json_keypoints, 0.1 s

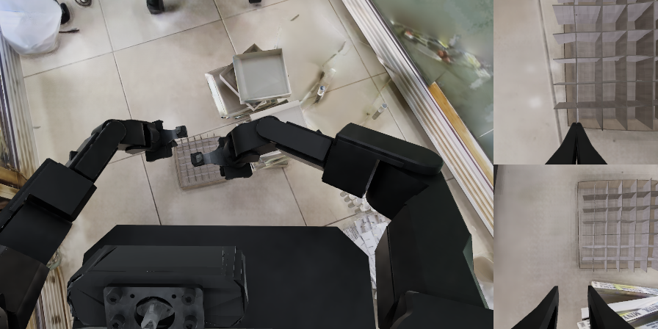R 344 19 155, -8 34 -94, 97 23 0, 25. L 439 180 73, 22 -37 -90, -97 -21 -16, 0. Camera 112 -45 934, 30 1 -95, 2 -100 0
{"right": {"points": [352.7, -21.4, 268.0, 321.8, 13.8, 155.3, 365.4, 23.9, 155.4]}, "left": {"points": [412.0, 224.3, 180.9, 429.3, 177.6, 71.3, 448.6, 181.7, 74.4]}}

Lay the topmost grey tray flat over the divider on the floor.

{"right": {"points": [352.8, -21.6, 267.9, 321.1, 13.6, 155.2, 366.1, 24.1, 155.3]}, "left": {"points": [411.2, 229.1, 179.5, 428.1, 184.1, 69.1, 447.4, 188.3, 72.2]}}
